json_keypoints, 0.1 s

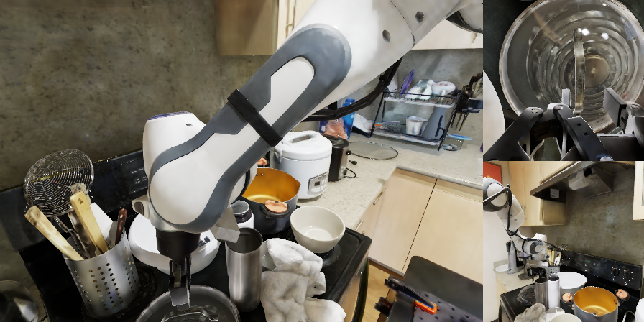R 501 305 116, -6 11 -99, -80 58 11, 36. Camera 205 443 542, 62 -66 -42, -73 -68 -2
{"arm": {"points": [508.4, 292.1, 234.8, 524.0, 288.3, 112.6, 478.9, 321.1, 118.7]}}

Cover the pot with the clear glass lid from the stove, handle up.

{"arm": {"points": [506.5, 293.2, 217.5, 522.7, 290.0, 95.3, 477.3, 322.5, 101.4]}}
